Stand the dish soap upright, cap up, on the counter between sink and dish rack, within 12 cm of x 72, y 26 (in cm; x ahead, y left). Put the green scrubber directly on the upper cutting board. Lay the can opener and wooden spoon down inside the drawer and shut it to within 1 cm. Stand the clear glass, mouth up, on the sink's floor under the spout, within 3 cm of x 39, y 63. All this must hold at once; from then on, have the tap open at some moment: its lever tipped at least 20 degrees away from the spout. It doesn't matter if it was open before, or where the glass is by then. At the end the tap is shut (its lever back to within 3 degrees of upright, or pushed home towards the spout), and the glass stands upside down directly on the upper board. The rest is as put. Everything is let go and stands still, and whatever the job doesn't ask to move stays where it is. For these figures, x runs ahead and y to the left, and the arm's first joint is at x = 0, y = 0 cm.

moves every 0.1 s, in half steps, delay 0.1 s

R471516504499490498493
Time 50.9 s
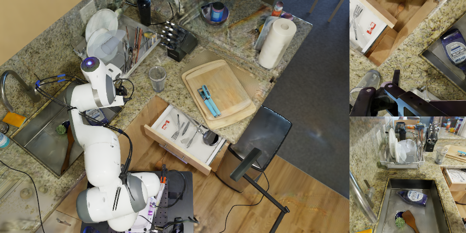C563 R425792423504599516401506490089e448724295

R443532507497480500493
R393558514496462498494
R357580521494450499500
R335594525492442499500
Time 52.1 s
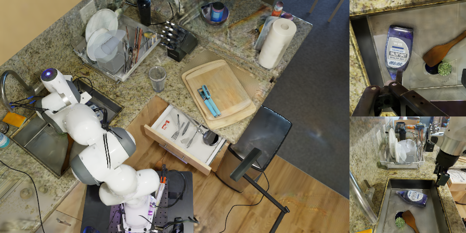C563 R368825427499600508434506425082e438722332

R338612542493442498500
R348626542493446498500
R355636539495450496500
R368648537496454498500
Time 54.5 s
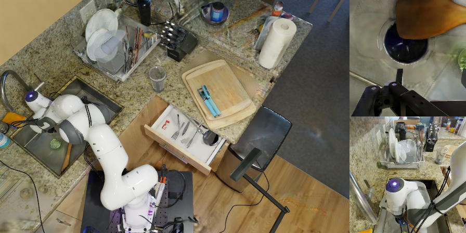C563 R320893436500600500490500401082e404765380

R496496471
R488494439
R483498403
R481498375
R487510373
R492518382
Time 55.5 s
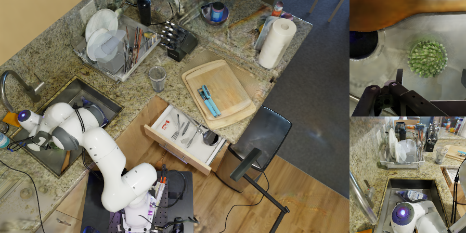C563 R315901412501600501492501400082e399764374

R503572498498508501500
R497562500498508501500
R490540500500506503500
R488524501501506502500
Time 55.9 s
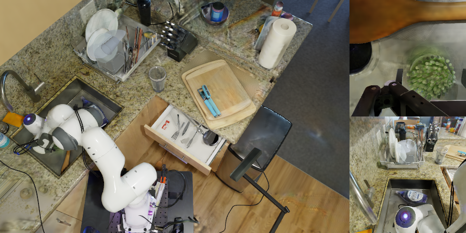C563 R317909412501600500492500400082e397767375

R490512500501506502500
R492508499501506502500
R492508499501506502500
R494508499501506502500
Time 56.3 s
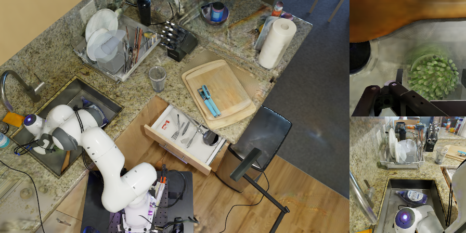C563 R316911412501600500492500400082e397769376

R496508498
R497508500
R497506500
hold
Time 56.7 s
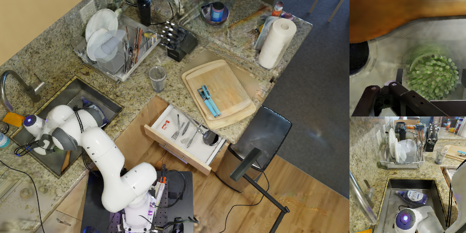C563 R315912412500600501490501401082e397769376

hold
hold
hold
hold
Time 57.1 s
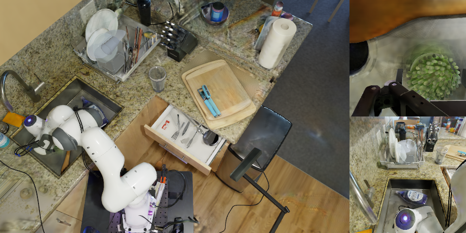C563 R315912412500600501489501401082e396770376

hold
R502498499499500498460
R502498499499500498460
R502498499499500498460
R502500499499500498460
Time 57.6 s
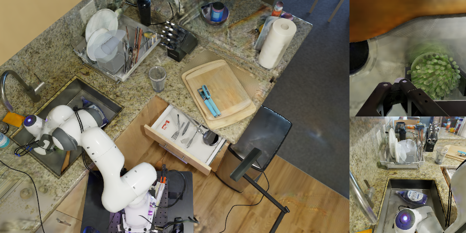C563 R315912412500600501490501401054e396770376

R503500498499500498460
R503500498499500498460
R503500498499500498461
R503500498499500498461
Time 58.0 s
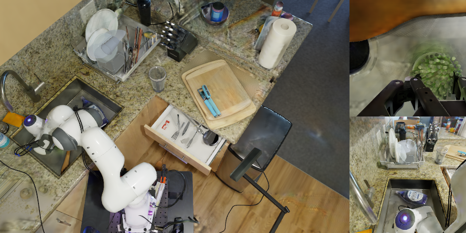C563 R315912412500600501489501401040e396770376

hold
hold
hold
hold
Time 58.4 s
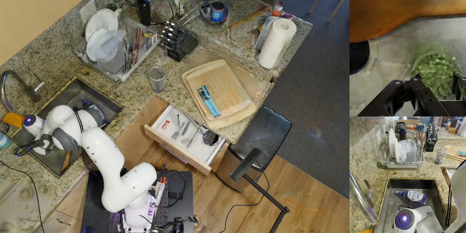C563 R315912412500600501489501401040e396769376

R503466498
R504430499498502501490
R517374503498506501490
R533322508498510501490
R565296512498514501490
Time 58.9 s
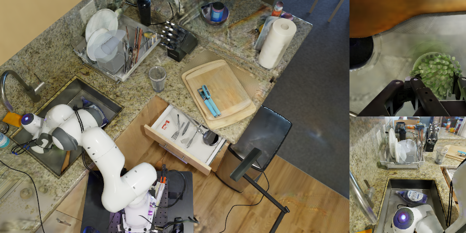C563 R314905413501600501489501401039e398766375

R594288510498516501490
R630308511498518501490
R651328513497518502490
R672358518497520502490
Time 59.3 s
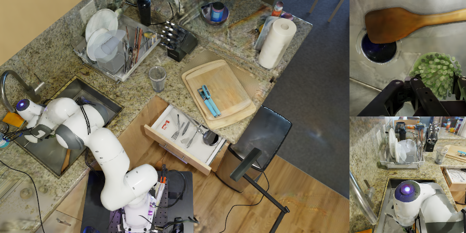C563 R326873419501600502478502402039e412746368

R683378522497522502490
R691402526497522502490
R693416527498522501490
R694430529500522503490
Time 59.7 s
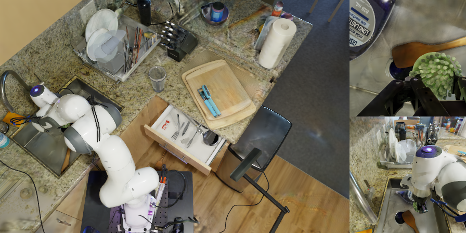C563 R348859425502600501468501405039e425733359

R694442531500524503490
R695452533501524504490
R695460536501524504490
R693468537501524504490
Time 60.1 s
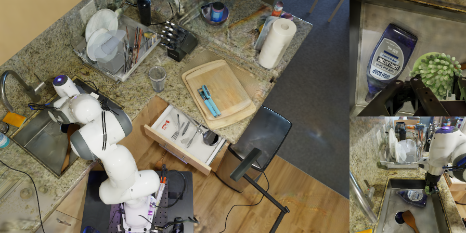C563 R380852434503600500455501411039e435726350

R692472538502524506490
R687474539502524506490
R684474538502524506490
R683474540502524506490
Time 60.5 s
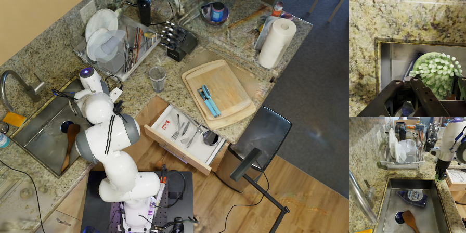C563 R406850441503600499445501417039e441724346

R680474539503524508490
R678474540503524508490
R676474544503522508490
R675472550503522508490
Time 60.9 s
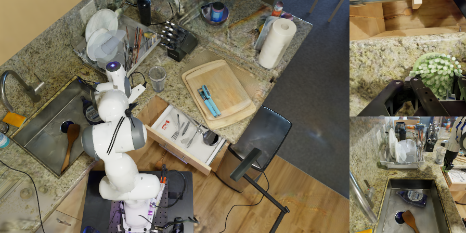C563 R435849448503600499434502425039e446723346

R672474555502522506490
R672480562502524506490
R673486567500524507490
R673494574500522507490
